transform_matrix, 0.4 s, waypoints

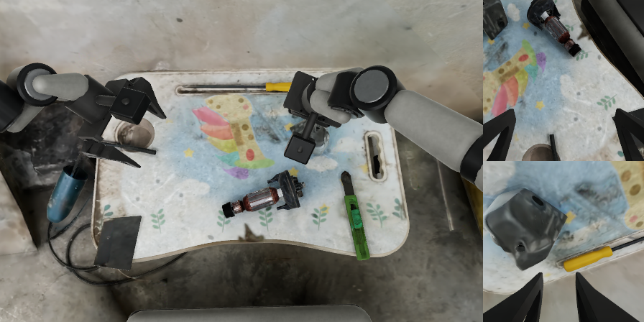R 529 -123 95, 31 2 -95, 37 92 14, 29. L 442 158 174, -27 -63 -73, -90 43 -4, 89. Camera 126 28 894, 35 -3 -94, -4 -100 2
right matrix: -0.876 0.366 0.314 0.529 0.392 0.919 0.022 -0.123 -0.281 0.143 -0.949 0.095; gripper: 0.029
left matrix: -0.338 -0.902 -0.268 0.442 -0.644 0.430 -0.633 0.158 0.686 -0.041 -0.726 0.174; gripper: 0.089

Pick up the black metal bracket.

right matrix: -0.910 -0.119 0.397 0.487 -0.085 0.991 0.101 -0.146 -0.406 0.058 -0.912 0.095; gripper: 0.031
